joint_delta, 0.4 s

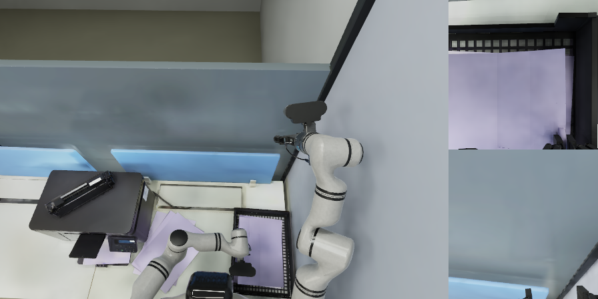R joints 123 57 -85 0 -144 -99 169, 520 -229 601, 61 8 -79, 15 -99 2, 62. L joints -92 -125 -39 -53 -73 73 -81, 237 -100 49, 0 -5 -100, 3 100 -5, 8. Camera 75 -43 1294, 49 2 -87, 3 -100 -1

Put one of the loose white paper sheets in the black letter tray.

L497498499504500499501515
